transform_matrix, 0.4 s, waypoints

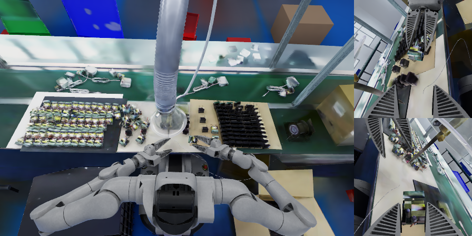R 394 -119 91, 54 73 -42, 72 -15 67, 45. L 357 41 102, 62 -69 -38, -64 -16 -75, 65. Camera -191 9 1245, 54 -1 -84, 1 -100 2
right matrix: -0.432 0.725 0.537 0.394 0.664 -0.147 0.733 -0.119 0.611 0.673 -0.417 0.091; gripper: 0.045
left matrix: -0.457 -0.639 0.619 0.357 -0.707 -0.161 -0.688 0.041 0.539 -0.752 -0.379 0.102; gripper: 0.065

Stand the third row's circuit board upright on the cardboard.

right matrix: -0.056 0.748 0.662 0.465 0.527 -0.541 0.655 -0.164 0.848 0.385 -0.364 0.088; gripper: 0.038
left matrix: -0.097 -0.623 0.776 0.388 -0.602 -0.584 -0.544 0.171 0.792 -0.520 -0.319 0.099; gripper: 0.066
